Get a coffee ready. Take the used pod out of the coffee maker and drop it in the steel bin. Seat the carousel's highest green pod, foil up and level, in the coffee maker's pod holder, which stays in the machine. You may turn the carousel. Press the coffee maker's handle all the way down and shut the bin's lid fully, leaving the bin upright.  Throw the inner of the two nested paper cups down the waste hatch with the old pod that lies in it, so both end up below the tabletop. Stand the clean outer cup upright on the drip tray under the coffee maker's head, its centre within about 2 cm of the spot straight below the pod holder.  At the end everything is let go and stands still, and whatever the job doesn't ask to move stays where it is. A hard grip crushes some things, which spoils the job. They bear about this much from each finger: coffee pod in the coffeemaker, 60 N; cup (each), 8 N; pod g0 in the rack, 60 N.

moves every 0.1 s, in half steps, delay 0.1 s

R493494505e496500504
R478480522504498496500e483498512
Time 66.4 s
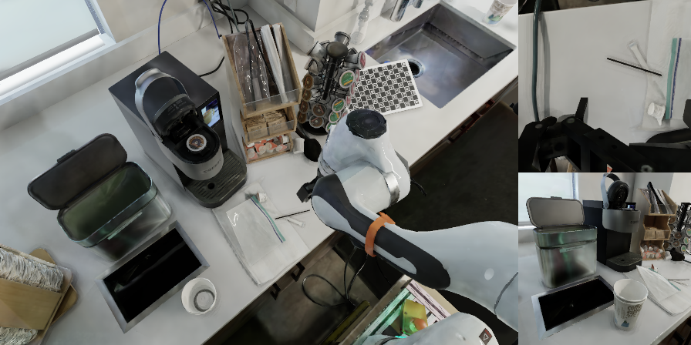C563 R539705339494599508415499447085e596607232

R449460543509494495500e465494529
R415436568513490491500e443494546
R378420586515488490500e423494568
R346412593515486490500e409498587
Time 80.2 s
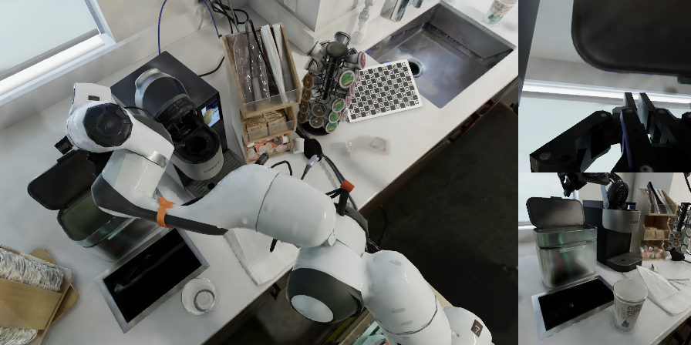C563 R389670363443569544438499421006e530648283

R499534512
R506520503
R515510493
R526506487
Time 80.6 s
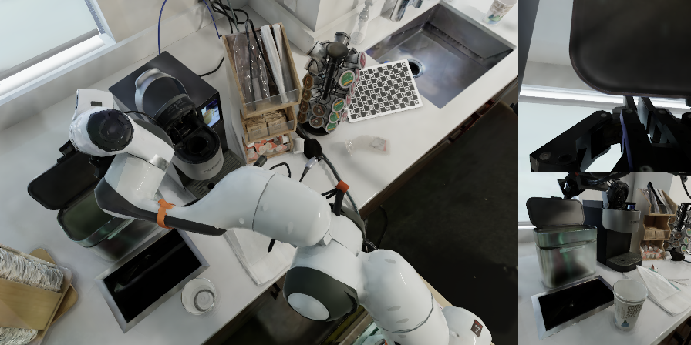C563 R388675364443569544439499421006e530650283

R536504484
R542502482
R544504478
R547506477
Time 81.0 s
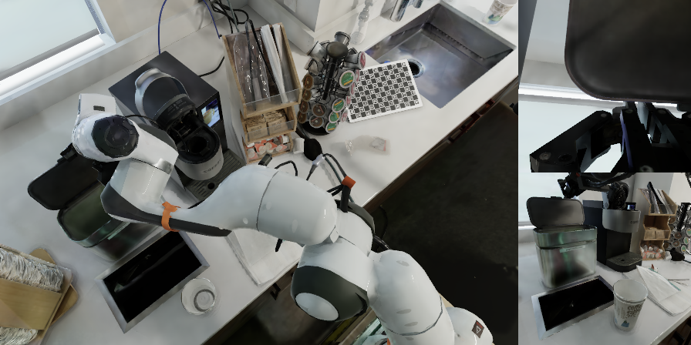C563 R389675361441568544440499420006e533645283

R549508471
R551510469
R556512466
R558514464
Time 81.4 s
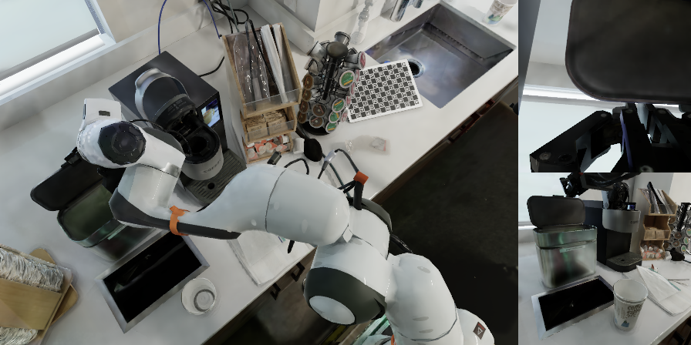C563 R393674357441568544440499420006e538638281

R560516460
R563516458
R563520456
R565522456
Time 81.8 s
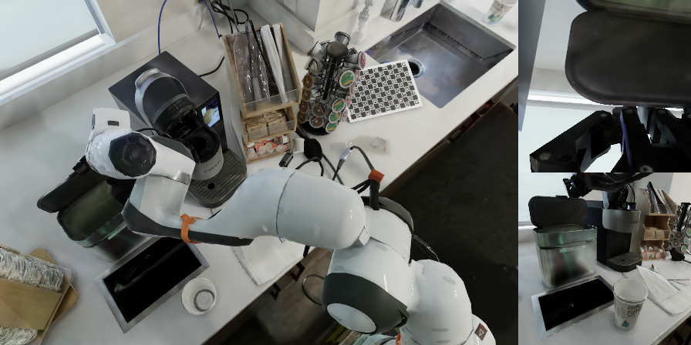C563 R398676352442569543440499420006e543631278

R563526458
R558526462
R549520473
R543508476
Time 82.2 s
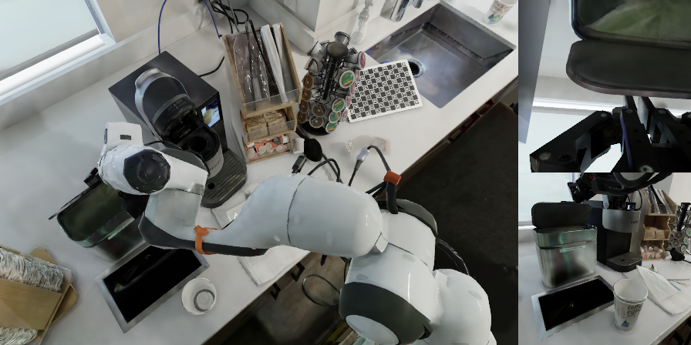C563 R404679346442569543439499420006e548625274

R538498478
R534494481
R532484479
R533476477
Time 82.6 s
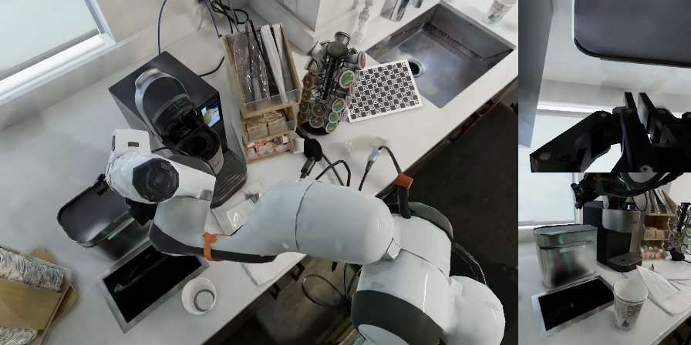C563 R408680343443569544439500421006e551622272

R526478483
R520486486
R513494489
R509500493
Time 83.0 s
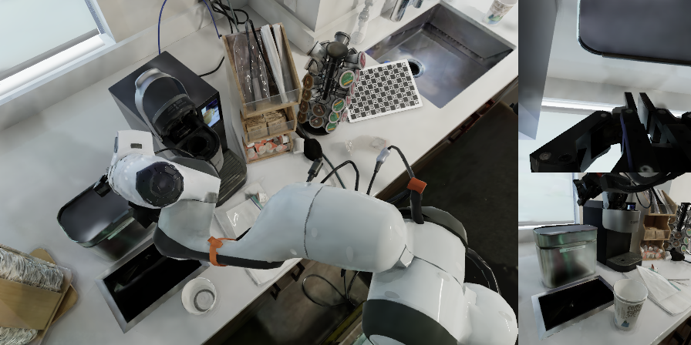C563 R411677342443569545439501421006e554620269

R507500495
R505500494
R505498494
R503498494
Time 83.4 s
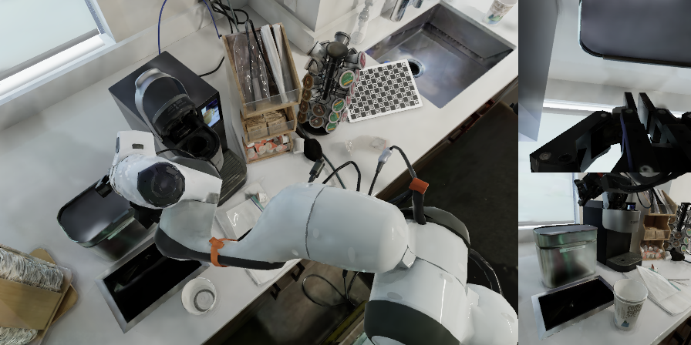C563 R412677341443569545439501421006e554619269

R502498496
hold
hold
hold
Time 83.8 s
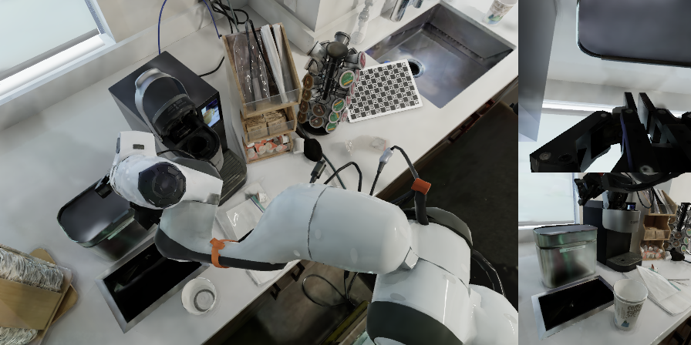C563 R412677341443569544439500421006e555619268

hold
R534496485490506499540
R568490469482516500540
R612482449472526501540
R648476435466534498540
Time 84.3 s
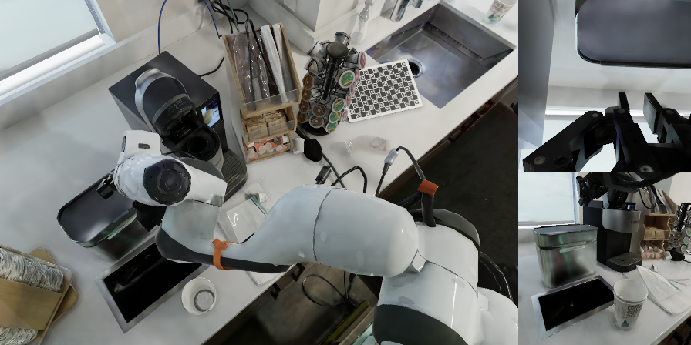C563 R416677339443571541436493424022e558617265

R671476425462540498540
R683476425462542496540
R685480441464542502532
R681482459465544506523
